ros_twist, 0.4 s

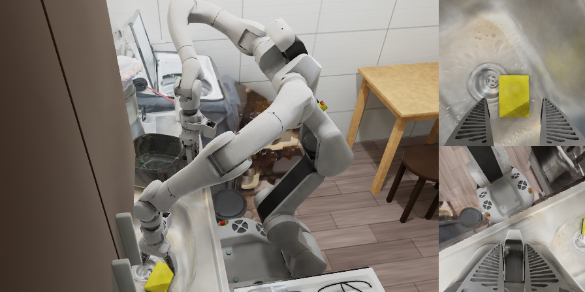R 314 -46 116, 0 0 -100, 49 87 0, 43. L 495 295 -61, 0 0 -100, -86 52 0, 108. Base. Head 0 41. Camera 440 1064 1102, -16 -76 -63, -98 20 0

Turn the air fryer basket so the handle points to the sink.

right_twist: {linear: {x: 0.030, y: 0.039, z: 0.000}, angular: {x: -0.01, y: -0.01, z: -0.29}}
right_gripper: {position: 0.000}
left_twist: {linear: {x: 0.000, y: 0.000, z: 0.000}, angular: {x: 0.00, y: 0.00, z: 0.00}}
left_gripper: {position: 0.110}
cmd_vel: {linear: {x: 0.000, y: 0.000}, angular: {z: 0.000}}
head: {pan: 0.00, tilt: 0.00}
